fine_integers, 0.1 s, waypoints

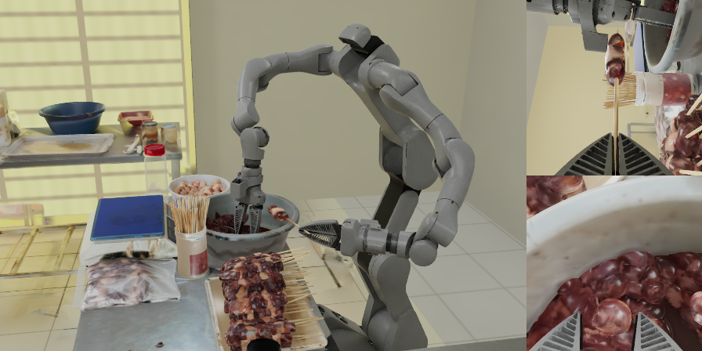R 466 111 83, 13 11 -99, 63 -77 0, 48. L 384 404 225, 77 -64 -1, -1 0 -100, 2. Camera 968 1692 905, -32 -88 -34, -94 34 0
46560,11101,8289,-28939,-10313,-2498,4848,38403,40389,22492,-7972,17085,-16959,229

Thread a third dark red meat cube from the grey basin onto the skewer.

46727,11217,7406,-28910,-10350,-2547,4940,38475,40413,22536,-7856,17119,-17028,0
